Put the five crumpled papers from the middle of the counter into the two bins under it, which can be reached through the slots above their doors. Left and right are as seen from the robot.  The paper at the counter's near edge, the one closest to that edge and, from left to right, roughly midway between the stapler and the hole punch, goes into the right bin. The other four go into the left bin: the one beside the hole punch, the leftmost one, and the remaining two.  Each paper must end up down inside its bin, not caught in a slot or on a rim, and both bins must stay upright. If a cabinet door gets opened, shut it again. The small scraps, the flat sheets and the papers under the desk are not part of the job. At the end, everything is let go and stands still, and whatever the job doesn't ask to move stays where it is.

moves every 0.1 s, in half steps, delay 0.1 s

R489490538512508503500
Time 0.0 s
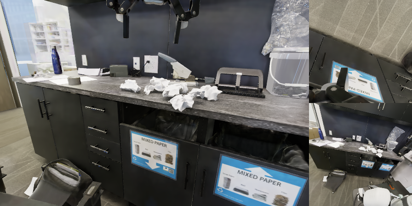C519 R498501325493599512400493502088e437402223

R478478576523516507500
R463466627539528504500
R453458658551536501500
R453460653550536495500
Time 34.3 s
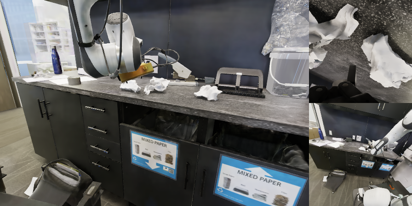C519 R475537443504566575408531478072e461429317

hold
hold
hold
hold
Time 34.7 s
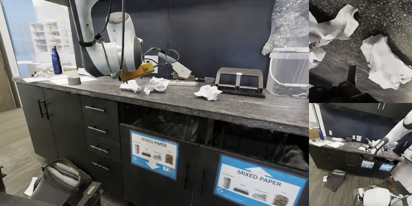C519 R475537443503566575408531476072e462430317

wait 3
R500526533
R501554565499500498500
R500576592
R500590606
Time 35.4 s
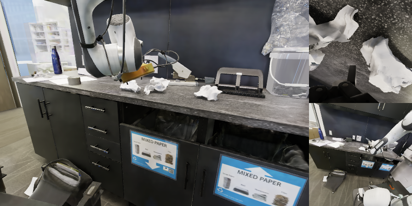C519 R475540446504568574408531476072e462433319

R498580596
R499564580
R500544562
R500530548
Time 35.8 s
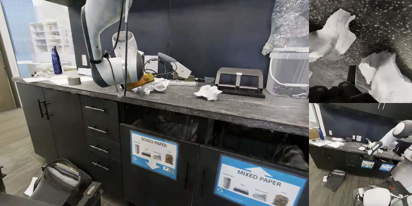C519 R476551457503568573408531475072e463446326

R498512529
R495500513
R494496505
R493496503
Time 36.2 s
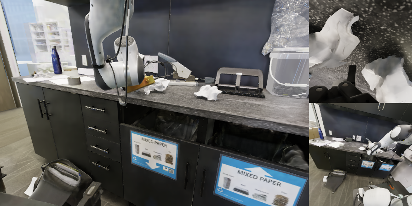C519 R476553460504567574408532476072e464450328

R493498503500500500460
R493498503500500500460
R493498503500500500460
R494498501500500500460
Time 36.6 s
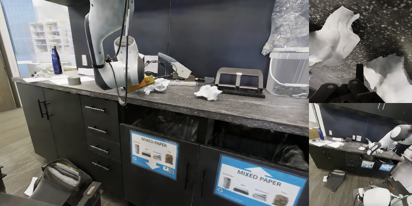C519 R476553461503567574408532476052e464450328

R494500501499500498460
R496500500499500498463
R497500499500500500466
R500500500500502500466
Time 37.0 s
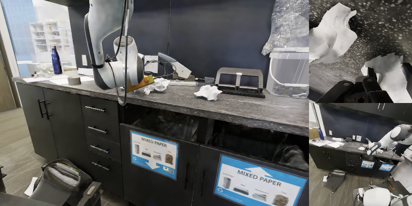C519 R475553461503567574409532475034e464450328

R503486492500502500466
R502472486
R502452475
R501438464
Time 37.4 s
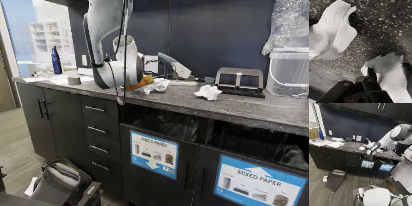C519 R475552461503567575409532475034e463449328

R500442461
R501450458
R500470462
R501484469
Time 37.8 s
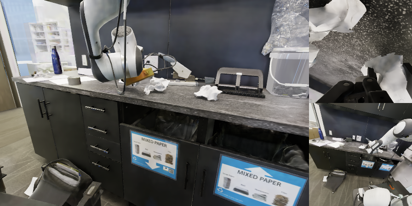C519 R475544460504566575409533475034e463443325

R504494474
R503498479
R504498480
R505496482
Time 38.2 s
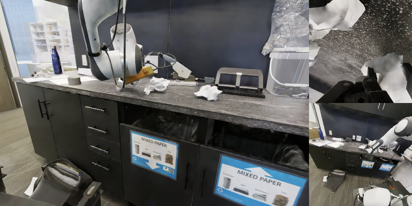C519 R475543458504566575409533475034e462441324

R504494485
R502494490
R498496495
R495498498
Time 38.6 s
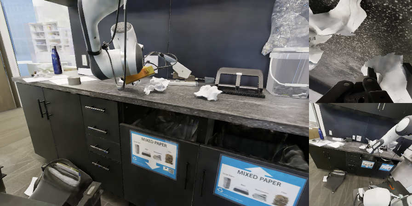C519 R476543456504567574409533475034e463440323

R495500502
R495500504
R495500504
R497500503
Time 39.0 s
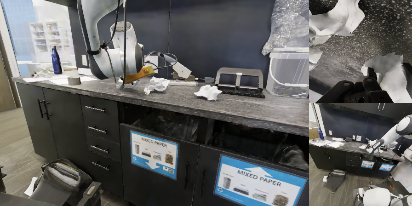C519 R475542455504567574408532476034e463439323

hold
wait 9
R484496465
R469492426
R447488364
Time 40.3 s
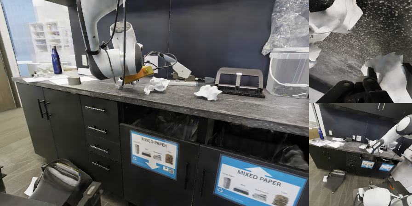C519 R474542455503566575408532476034e462438323

R432480313
R430482288496504500490
R436484279493506499490
R456512287488508497490
